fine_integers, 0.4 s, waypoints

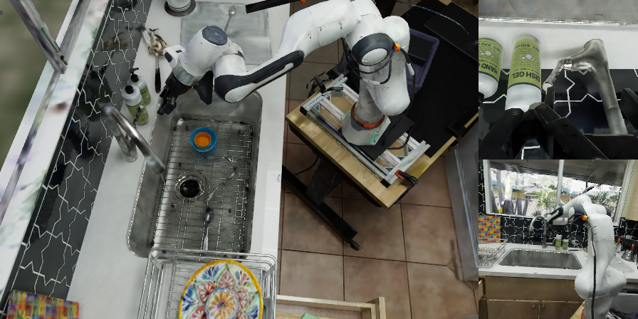R 652 -415 464, 46 -33 -83, 67 73 8, 68. Camera 951 300 1492, -31 -34 -89, -75 66 0
65224,-41477,46377,9570,23701,-1835,6848

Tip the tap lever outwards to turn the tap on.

63756,-40712,46871,9718,23522,-2051,8743
